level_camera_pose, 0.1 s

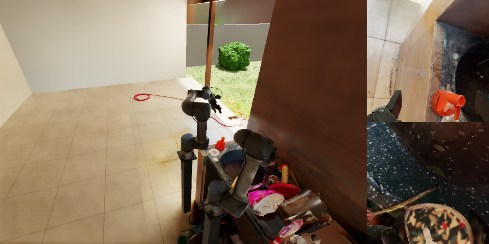R 712 1205 1071, 5 100 -9, 46 5 88, 77. L 373 888 1683, 49 86 -15, 38 -37 -85, 88. Camera 1208, 0 51 86, 100 0 0
R678801518505600491546505588077 L593722671549586485538463415088

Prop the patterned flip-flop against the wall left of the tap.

R678801518505599491546505588037
